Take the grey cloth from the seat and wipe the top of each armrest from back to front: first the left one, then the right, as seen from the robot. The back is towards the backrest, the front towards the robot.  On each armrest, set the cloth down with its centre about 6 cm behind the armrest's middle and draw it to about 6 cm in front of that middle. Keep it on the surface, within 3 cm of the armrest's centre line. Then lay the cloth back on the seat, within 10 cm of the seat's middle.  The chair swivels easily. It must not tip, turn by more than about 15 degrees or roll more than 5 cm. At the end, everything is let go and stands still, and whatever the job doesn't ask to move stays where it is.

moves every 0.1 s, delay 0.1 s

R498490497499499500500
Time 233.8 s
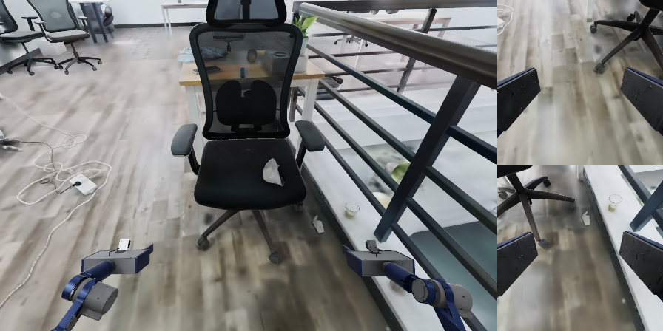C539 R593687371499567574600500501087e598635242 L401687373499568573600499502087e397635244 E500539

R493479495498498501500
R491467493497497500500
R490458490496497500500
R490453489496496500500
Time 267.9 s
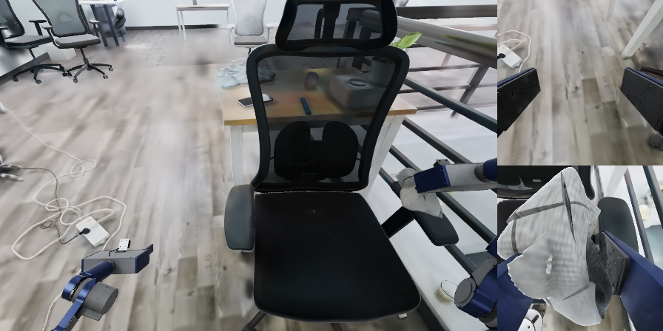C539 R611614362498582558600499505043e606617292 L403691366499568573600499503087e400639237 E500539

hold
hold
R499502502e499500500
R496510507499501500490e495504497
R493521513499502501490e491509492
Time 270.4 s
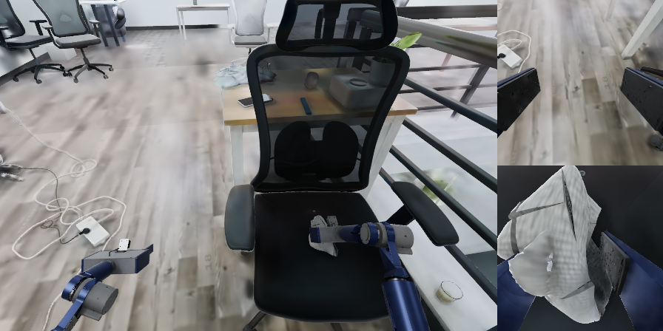C539 R567683375498582558600499505055e577634261 L403691366499568573600499502087e400639237 E500539

R500500500500500500531
R500500500500500500505
hold
hold
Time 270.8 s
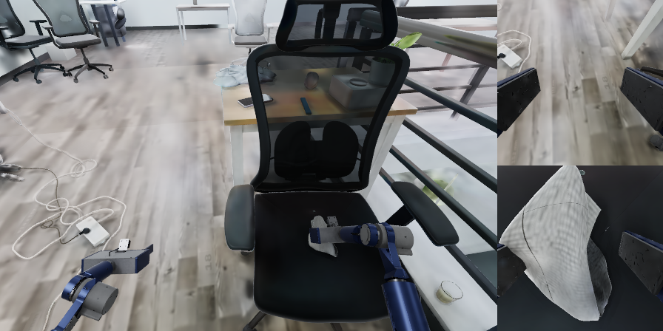C539 R567684375498582557600499505086e577635260 L403691366499568573600499502087e400639237 E500539

hold
hold
R500492497
R501484493
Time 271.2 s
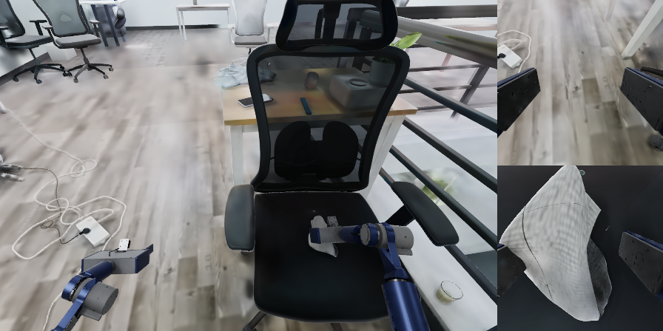C539 R567682374498582558600499505086e577635260 L403691366499568573600499502087e400639237 E500539

R501475490
R500468487
R500464485
R501460484
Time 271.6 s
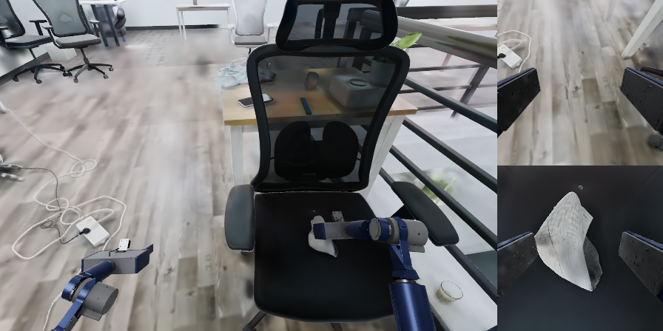C539 R568669369498582558600499505086e576634260 L403691366499568573600499502087e400639237 E500539

R500462485
R500465487
R501472489
R501479492
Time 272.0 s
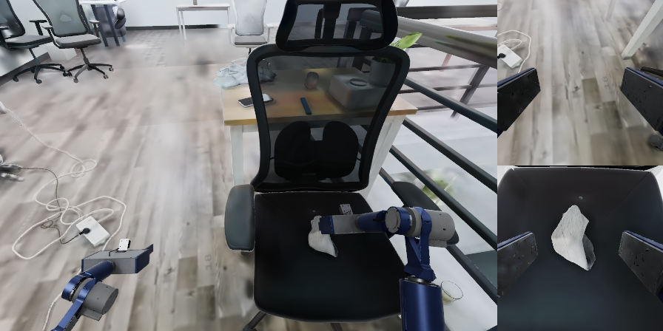C539 R568654363498582557600499505086e575634262 L403691366499568573600499502087e400639237 E500539

R500490496
R500498500
hold
hold
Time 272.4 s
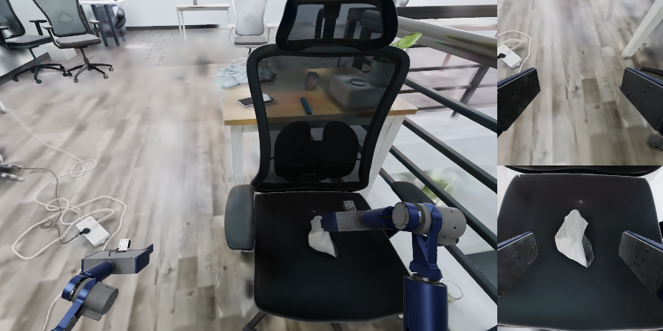C539 R568651362498582558600499505086e574633263 L403691366499568573600499502087e400639237 E500539

hold
hold
hold
hold
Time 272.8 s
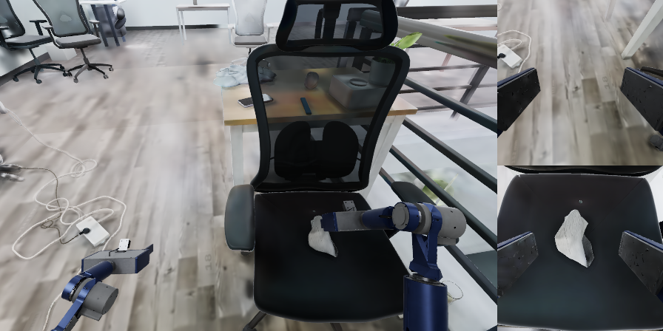C539 R568651362498582558600499505086e574633263 L403691366499568573600499502087e400639237 E500539

hold
hold
hold
hold
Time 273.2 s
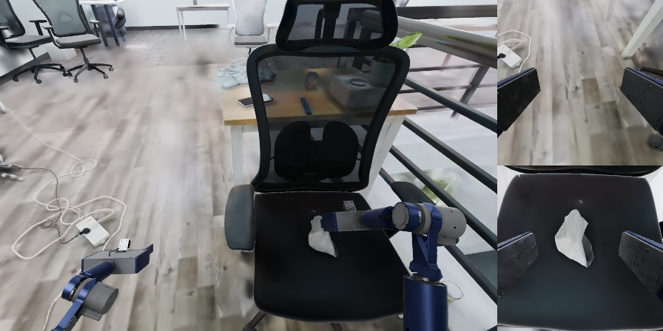C539 R568651362498582558600499505086e574633263 L403691366499568573600499502087e400639237 E500539

hold
hold
hold
hold
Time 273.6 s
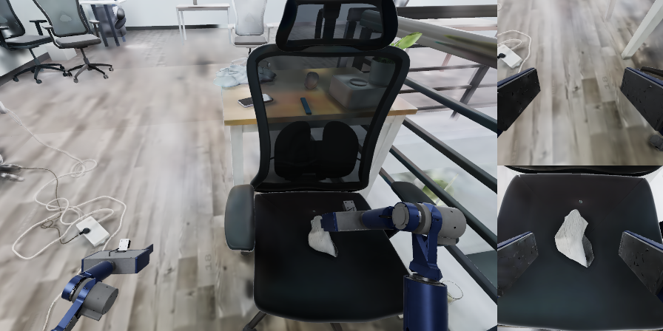C539 R568651362498582558600499505086e574633263 L403691366499568573600499502087e400639237 E500539

done
